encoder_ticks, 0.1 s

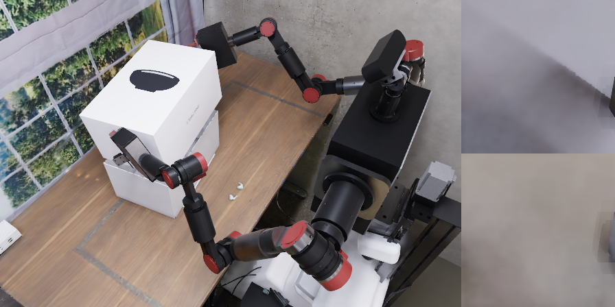R joints 158 -101 -83 -68 17 75 72, 678 -115 394, 79 47 -39, -39 -10 -91, 63. L joints -124 -91 106 -119 -7 83 -108, 623 298 374, 89 -28 -37, 41 10 91, 62. Camera -28 759 1190, 34 -55 -76, -85 -52 0
3845,903,1109,1276,2245,2899,2868,63,640,1017,3256,688,1970,2992,817,62

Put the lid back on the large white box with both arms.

3852,897,1112,1290,2251,2898,2870,62,639,1018,3253,690,1956,2988,820,62
